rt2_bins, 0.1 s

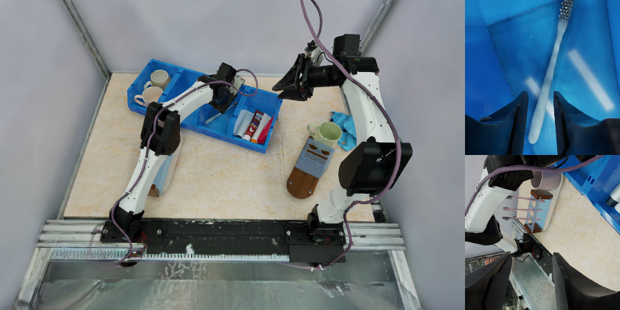R 358 -164 319, 35 82 -45, 15 -52 -84, 44. L 517 25 41, 51 -15 -85, -57 -79 -20, 26. Camera -184 -14 874, 49 -1 -87, 1 -100 2

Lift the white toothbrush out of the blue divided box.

0 128 128 128 128 128 128 122 128 128 129 127 128 128 175
